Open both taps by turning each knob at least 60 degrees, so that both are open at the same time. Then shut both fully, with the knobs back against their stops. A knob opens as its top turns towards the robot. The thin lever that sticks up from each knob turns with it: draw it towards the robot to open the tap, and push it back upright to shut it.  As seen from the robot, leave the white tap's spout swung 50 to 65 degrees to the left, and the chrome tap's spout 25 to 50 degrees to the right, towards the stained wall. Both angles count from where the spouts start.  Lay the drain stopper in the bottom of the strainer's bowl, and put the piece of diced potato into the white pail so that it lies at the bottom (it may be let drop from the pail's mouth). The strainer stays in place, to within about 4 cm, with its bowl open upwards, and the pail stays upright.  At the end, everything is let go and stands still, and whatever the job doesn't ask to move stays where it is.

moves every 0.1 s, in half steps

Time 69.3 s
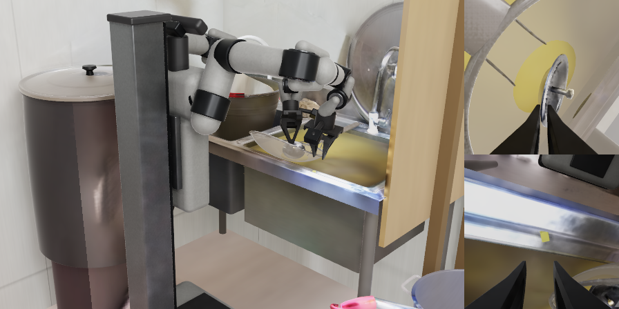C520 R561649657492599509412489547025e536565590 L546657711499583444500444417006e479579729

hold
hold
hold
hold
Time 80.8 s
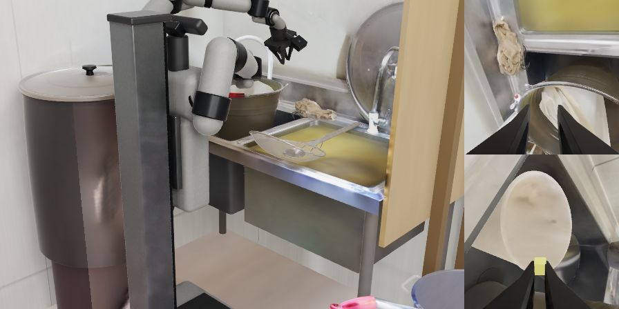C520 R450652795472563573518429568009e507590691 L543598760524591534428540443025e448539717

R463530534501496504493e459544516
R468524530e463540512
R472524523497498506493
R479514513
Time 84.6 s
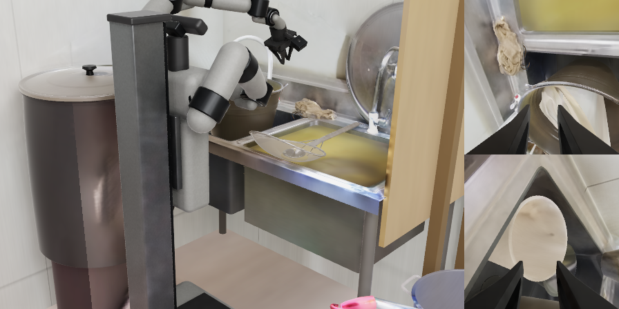C520 R444644788468561572517428568031e516607688 L543598760524591534428540443025e448539717

R511508500e503510497
R508506500
R506504500
R506504500
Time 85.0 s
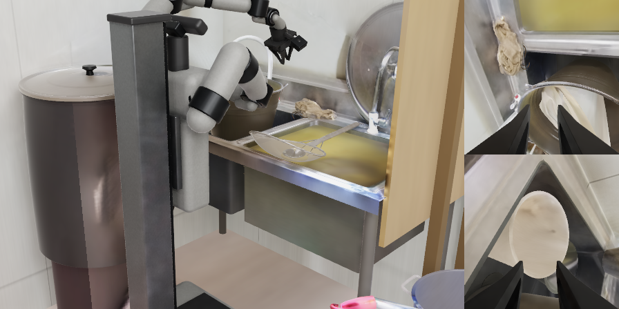C520 R445645789469562572517429568031e516607687 L543598760524591534428540443025e448539717

R504504499
hold
hold
hold
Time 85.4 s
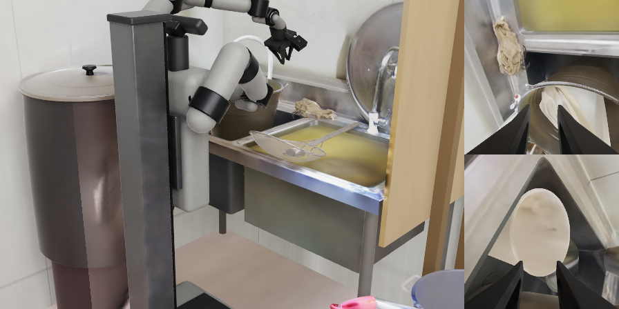C520 R446646789470562572517429568031e516608687 L543598760524591534428540443025e448539717

hold
hold
hold
hold
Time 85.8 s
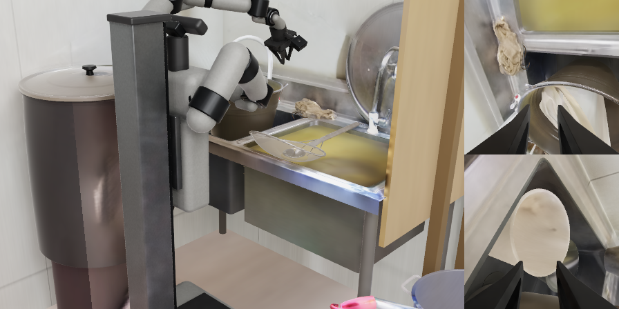C520 R446646789470562572517429568031e516608687 L543598760524591534428540443025e448539717

hold
hold
hold
hold
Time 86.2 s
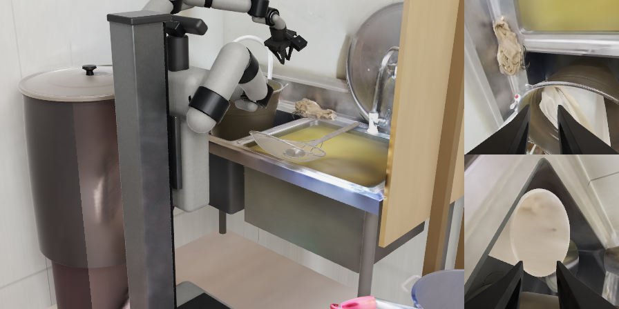C520 R446646789470562572518429568031e516608687 L543598760524591534428540443025e448539717

hold
hold
hold
hold
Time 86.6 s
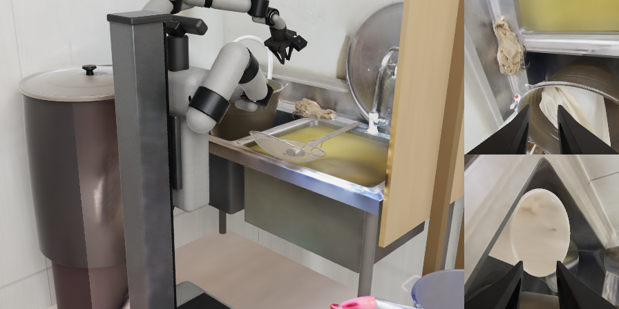C520 R446646789470562572518429568031e516608687 L543598760524591534428540443025e448539717

done
